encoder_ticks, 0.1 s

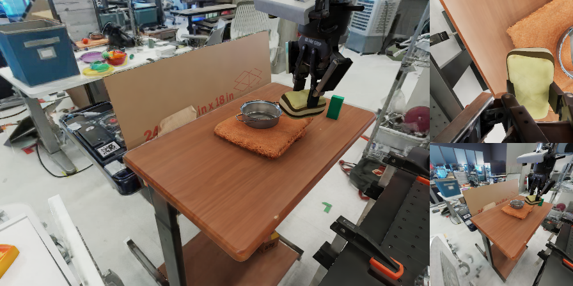R joints 15 7 -10 -136 2 143 114, 509 49 134, 2 2 -100, 93 -36 1, 40. Camera 287 476 343, 61 -54 -58, -66 -75 -1
2223,2124,1933,504,2074,3676,3344,40

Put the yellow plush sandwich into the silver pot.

2211,2187,1933,605,2071,3623,3276,0
